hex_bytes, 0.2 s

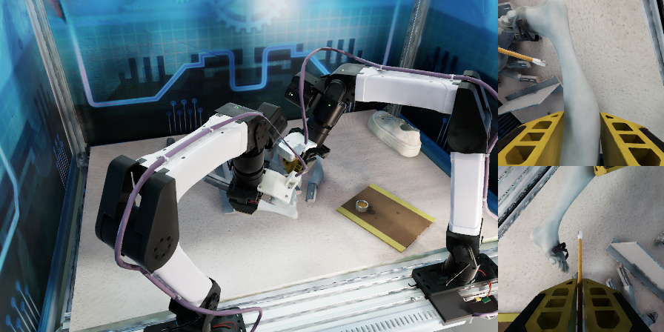R 107 558 724, -43 89 -18, -76 -24 61, 3. L 3 565 629, 1 95 31, -27 30 -92, 31. Camera 751, 0 60 80, 100 -1 0

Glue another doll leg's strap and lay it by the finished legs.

7C678A7E48057FF802FFF800800800800800800FFF
